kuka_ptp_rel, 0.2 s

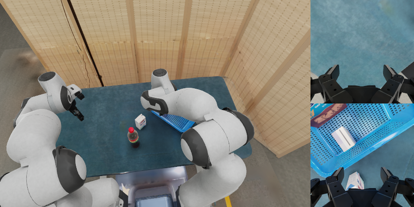R joints 16 3 2 -131 1 133 50, 489 -86 195, -3 0 -100, -97 -23 2, 71. L joints 12 -14 6 -137 2 123 15, 437 392 277, 0 0 -100, -68 -73 0, 85. Camera -97 -27 1148, 55 -3 -83, -7 -100 -1

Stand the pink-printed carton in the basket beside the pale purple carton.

R: PTP_REL {A1 1.42, A2 1.75, A3 1.68, A4 1.38, A5 -0.38, A6 0.34, A7 -3.37}
